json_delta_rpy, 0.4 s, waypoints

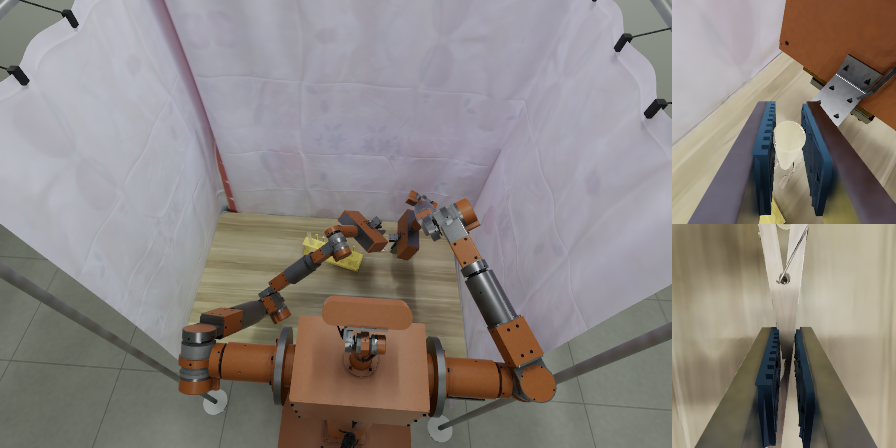R 530 -141 107, 0 28 -96, 100 -4 -1, 7. L 537 -73 222, 48 -55 -68, -75 -66 0, 13. Camera -196 43 1368, 55 3 -84, 7 -100 1

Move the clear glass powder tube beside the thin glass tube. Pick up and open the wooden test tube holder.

{"right": {"position": {"x": 2.7, "y": -1.7, "z": 53.2}, "rotation": {"roll": 0.3, "pitch": -0.5, "yaw": -0.2}, "grip": 0.00}, "left": {"position": {"x": -0.1, "y": -0.1, "z": 0.0}, "rotation": {"roll": 0.1, "pitch": -0.1, "yaw": 0.0}, "grip": 0.00}}
